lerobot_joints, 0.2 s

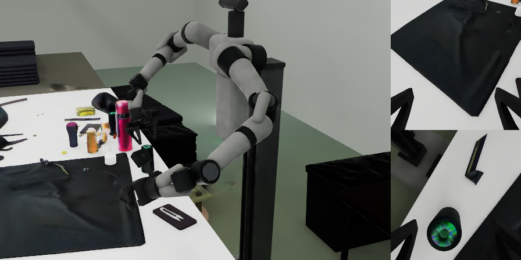R joints -26 76 -51 -122 -7 -6 -64, 341 -158 155, -23 41 -88, 86 51 1, 79. L joints -8 66 -9 -74 44 -16 -73, 518 393 219, 45 -78 -43, -87 -50 0, 89. Torso joints 700. Base. Camera 735 1529 824, -32 -88 -34, -94 34 0
{"right_j1.pos": -26.2, "right_j2.pos": 75.7, "right_j3.pos": -50.5, "right_j4.pos": -122.3, "right_j5.pos": -7.0, "right_j6.pos": -5.9, "right_j7.pos": -63.7, "right_grip.pos": 88, "left_j1.pos": -8.3, "left_j2.pos": 66.2, "left_j3.pos": -8.9, "left_j4.pos": -73.8, "left_j5.pos": 44.3, "left_j6.pos": -15.6, "left_j7.pos": -72.8, "left_grip.pos": 99, "t1.pos": 699.7, "forward.pos": 0.0, "left.pos": 0.0, "turn_left.pos": 0.0}

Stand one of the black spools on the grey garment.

{"right_j1.pos": -24.6, "right_j2.pos": 76.4, "right_j3.pos": -49.3, "right_j4.pos": -117.7, "right_j5.pos": -5.8, "right_j6.pos": -11.5, "right_j7.pos": -63.6, "right_grip.pos": 89, "left_j1.pos": -8.3, "left_j2.pos": 66.2, "left_j3.pos": -8.9, "left_j4.pos": -73.8, "left_j5.pos": 44.3, "left_j6.pos": -15.6, "left_j7.pos": -72.8, "left_grip.pos": 100, "t1.pos": 699.7, "forward.pos": 0.0, "left.pos": 0.0, "turn_left.pos": 0.0}
